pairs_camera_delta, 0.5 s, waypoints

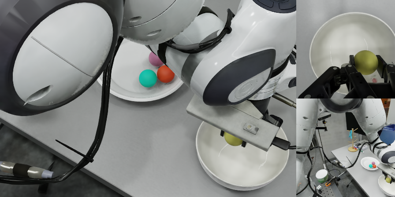R 161 67 909, 0 58 82, -86 -42 30, 40. Camera 893, 0 -58 -82

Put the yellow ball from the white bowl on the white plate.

position x=+0 y=-3 z=-5 rotation rx=-0.4 ry=+0.2 rz=-0.2 grip=-1
